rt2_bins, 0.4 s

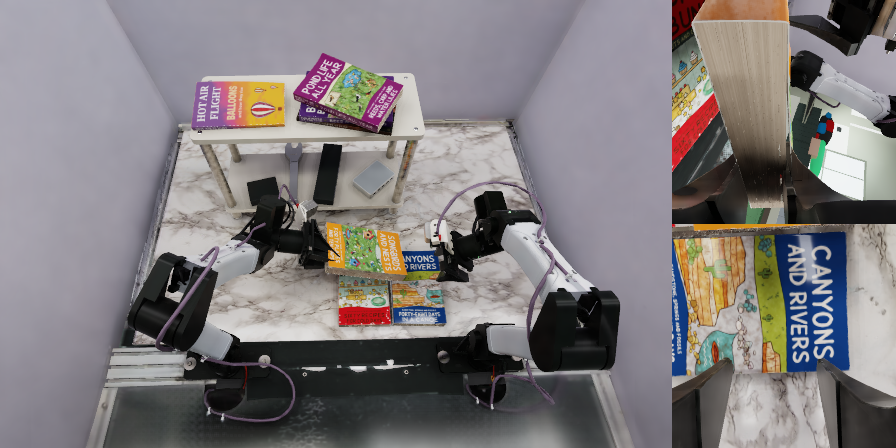R 206 -220 93, 4 67 -74, 100 -7 -1, 65. L 210 38 135, -1 -95 -30, 10 -30 95, 21. Camera -146 52 945, 49 -2 -87, -3 -100 0

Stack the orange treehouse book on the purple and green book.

0 128 128 128 128 128 128 64 128 128 127 129 129 128 255
